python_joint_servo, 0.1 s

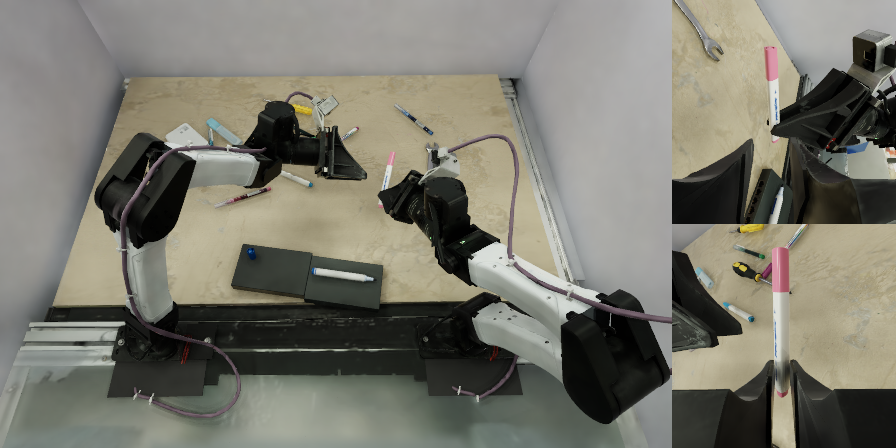R joints 27 54 18 16 5 40, 279 -151 121, 87 35 -36, 9 -82 -57, 12. L joints -35 114 67 30 52 -45, 316 -89 149, 5 -98 -18, -51 -18 84, 33. Camera -186 -36 830, 49 -1 -87, -1 -100 0
right.servo_j([0.474, 0.938, 0.313, 0.279, 0.093, 0.691])
right.gripper.move(0.012)
left.servo_j([-0.603, 1.986, 1.167, 0.526, 0.899, -0.792])
left.gripper.move(0.033)

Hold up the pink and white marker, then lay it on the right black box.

right.servo_j([0.473, 0.934, 0.326, 0.276, 0.084, 0.694])
right.gripper.move(0.000)
left.servo_j([-0.604, 1.984, 1.165, 0.530, 0.901, -0.787])
left.gripper.move(0.034)
